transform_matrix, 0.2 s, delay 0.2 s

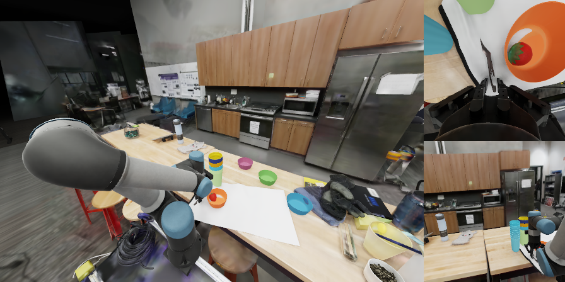R 223 91 25, -8 3 -100, -31 -95 0, 24. Camera -202 -306 678, 75 49 -44, 52 -85 -5
matrix: 0.948 -0.306 -0.082 0.223 -0.305 -0.952 0.026 0.091 -0.086 0.000 -0.996 0.025; gripper: 0.024

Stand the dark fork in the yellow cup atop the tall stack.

matrix: 0.948 -0.307 -0.083 0.223 -0.306 -0.952 0.027 0.091 -0.088 0.000 -0.996 0.022
